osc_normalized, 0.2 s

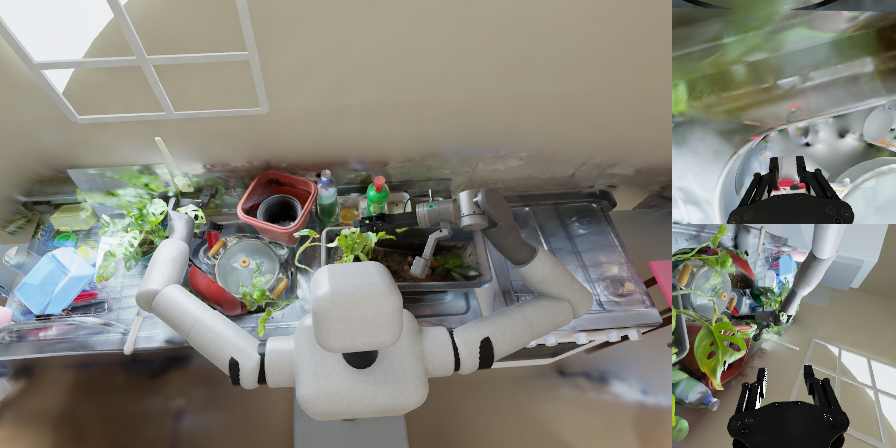R 295 -33 439, 11 93 -36, -22 38 90, 46. L 552 460 16, 31 -4 -95, -18 -98 -2, 22. Camera -160 48 1242, 50 -2 -87, -6 -100 -1

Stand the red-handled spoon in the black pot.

[0.000, 0.000, 0.000, 0.000, 0.000, 0.000, -0.28, -0.049, 0.011, 0.025, 0.000, 0.000, 0.000, 0.43]
